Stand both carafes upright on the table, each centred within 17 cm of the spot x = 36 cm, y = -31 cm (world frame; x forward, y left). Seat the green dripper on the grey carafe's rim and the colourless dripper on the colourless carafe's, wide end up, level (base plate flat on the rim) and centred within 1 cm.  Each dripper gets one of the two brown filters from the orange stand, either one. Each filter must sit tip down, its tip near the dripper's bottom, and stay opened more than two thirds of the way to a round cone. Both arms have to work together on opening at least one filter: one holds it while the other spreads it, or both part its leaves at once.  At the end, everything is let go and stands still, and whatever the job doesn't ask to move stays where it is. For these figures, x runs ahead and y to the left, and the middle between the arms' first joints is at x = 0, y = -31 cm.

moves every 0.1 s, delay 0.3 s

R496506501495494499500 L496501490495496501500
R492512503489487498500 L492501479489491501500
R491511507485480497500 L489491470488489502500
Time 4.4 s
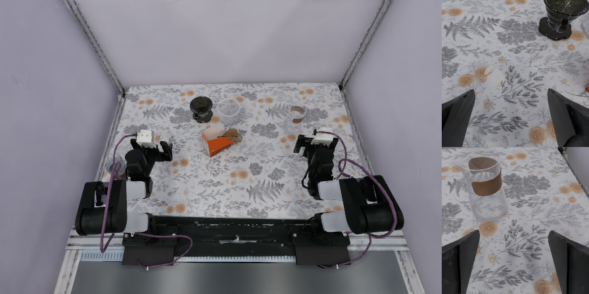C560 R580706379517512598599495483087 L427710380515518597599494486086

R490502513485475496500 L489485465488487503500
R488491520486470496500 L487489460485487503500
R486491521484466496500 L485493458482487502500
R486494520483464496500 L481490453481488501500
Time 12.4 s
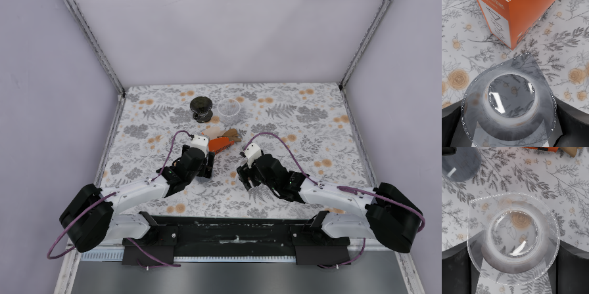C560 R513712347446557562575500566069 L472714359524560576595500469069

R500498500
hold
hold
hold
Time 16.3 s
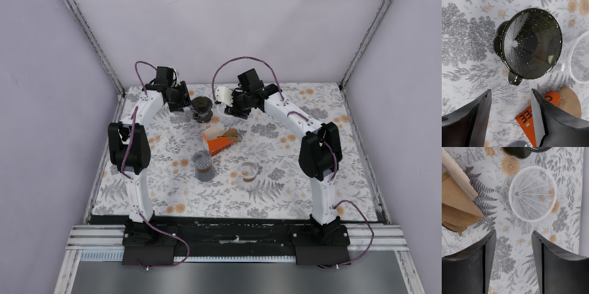C560 R503696408446574540512460591044 L453705424527579556593463506045

R491522503499495496500 L495507502492498494500
R494516500498496497500 L496504496493499495500
R497514497497497497500 L497504490493500496500
R498514496496497497500 L497503490494500496500
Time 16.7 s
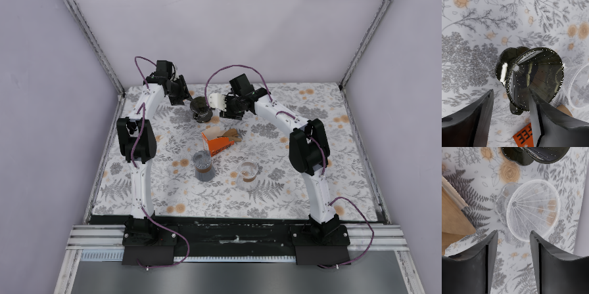C560 R498705413448576539503456590041 L452708435529578555591460510041

R498515495495497498500 L496503491494500496500
R497515495495498498500 L497503491494499496500
R498515494495498498500 L496502492495499497500
R499514492495498498500 L498502495497499498500
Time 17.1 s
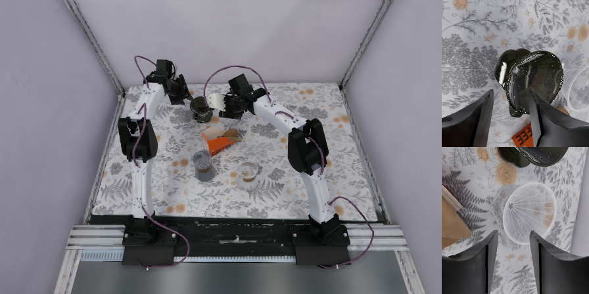C560 R497704414448575540502454589041 L452709435529579554591459511041

R499509492496498499500 L500501497
R499502495497499500500
R499500497
R499499499
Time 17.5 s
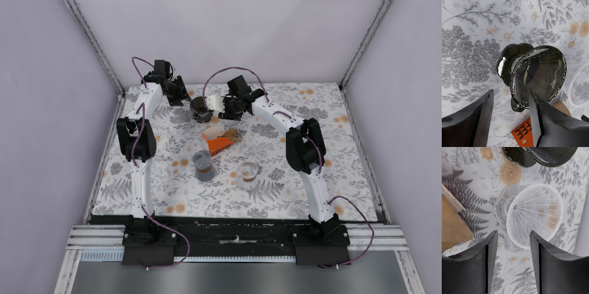C560 R497708413449577538500456590041 L451709433531580551589457514041

hold
hold
hold
hold
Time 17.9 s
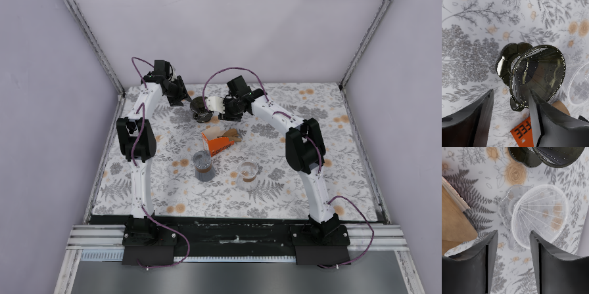C560 R497708412449578536499458591041 L451709433531580551589457514041

hold
hold
hold
L500498501
L500497502
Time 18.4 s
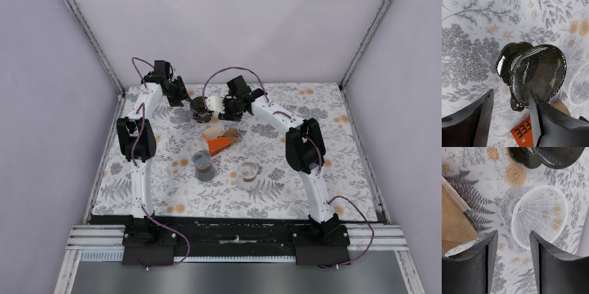C560 R497708412448578536499458591041 L451710433531581550589457514041

L499497502
L499497502
R499507505 L504505504
R498515509502500500500 L509512506503499500500
R498523512 L513522504
R499527513 L516530501
R500525511501500500500 L517522500501501501500
R501522508 L515512502
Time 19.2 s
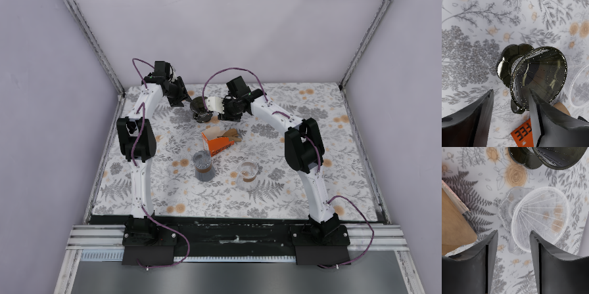C560 R496710413448578536499458591041 L451712433531580551589456514041

R503515505 L509503504
R504509503 L504504502
R504505502500500500485 L502500502501499501486
R505505501500500500485 L502497503501500501486
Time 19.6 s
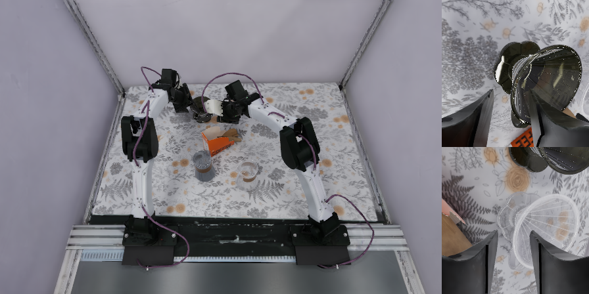C560 R495716415448578536499458591041 L455720432532581549589456514041

R505506501500500499489 L502498502501500501490
R505506501 L502497502
R505506500 L502498502
R504505500 L502497502
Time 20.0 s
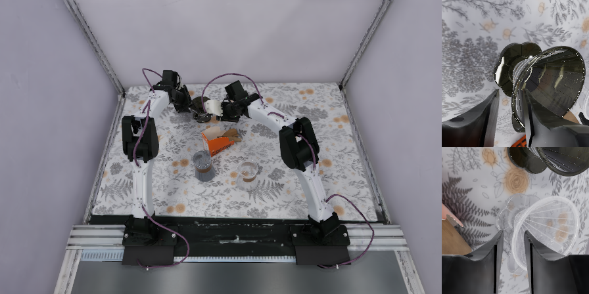C560 R494717416448577536499457590026 L456721432532581550589456514027

R503504499499500499474 L501498501500500500473
R502501499499500499474 L501498499499500500473
R503491498499502499483 L501490496498501500483
R505483497498505498500 L501484492496503499500
